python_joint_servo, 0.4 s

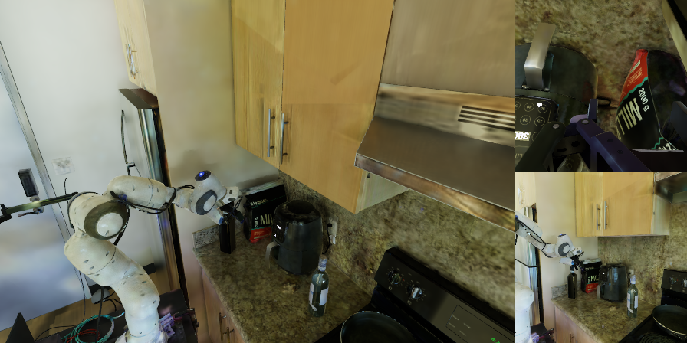R joints 15 -23 9 -144 -2 152 10, 492 217 292, 48 14 -87, -26 97 1, 70. Camera 78 -812 1056, 41 81 -42, 89 -46 0
arm.servo_j([0.266, -0.398, 0.160, -2.513, -0.033, 2.653, 0.175])
arm.gripper.move(0.070)

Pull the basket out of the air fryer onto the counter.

arm.servo_j([0.229, -0.269, 0.087, -2.473, -0.022, 2.700, 0.101])
